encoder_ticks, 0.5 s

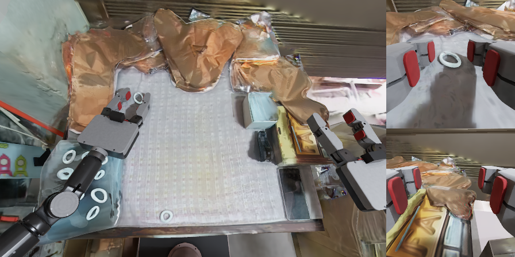R joints -132 45 -96 109 -112 -23 -31, 544 -459 148, 98 11 -19, 11 -99 -3, 106. L joints -102 -94 124 -48 120 17 -130, 700 169 25, 91 -27 -32, -29 -96 -3, 66. Camera 329 0 623, 36 -6 -93, -4 -100 5
549,2558,955,3289,775,1782,1691,106,883,975,3456,1497,3413,2247,568,66

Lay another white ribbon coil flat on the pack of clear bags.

544,2546,963,3292,779,1786,1704,106,865,984,3484,1536,3444,2271,503,64
